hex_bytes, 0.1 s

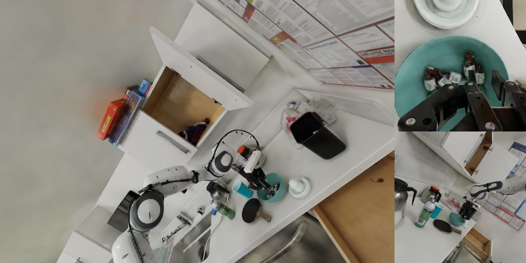R -133 538 774, -6 98 -17, -74 -16 -65, 26. Camera 637, -13 9 99, 57 82 0

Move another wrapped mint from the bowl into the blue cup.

7F77F787C800800800B69
